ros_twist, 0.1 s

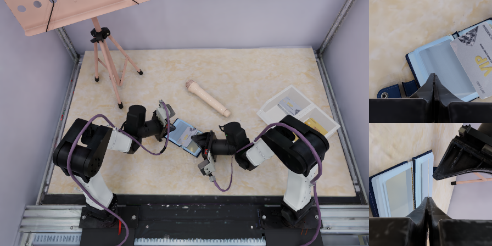R 278 12 45, 16 92 -35, 20 32 93, 0. L 338 96 33, 47 -78 -42, -85 -52 1, 0. Camera -158 15 962, 48 3 -87, 1 -100 -3

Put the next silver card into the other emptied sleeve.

right_twist: {linear: {x: 0.001, y: -0.002, z: -0.015}, angular: {x: 0.03, y: -0.02, z: 0.02}}
right_gripper: {position: 0.000}
left_twist: {linear: {x: 0.000, y: 0.000, z: 0.000}, angular: {x: 0.00, y: 0.00, z: 0.00}}
left_gripper: {position: 0.000}
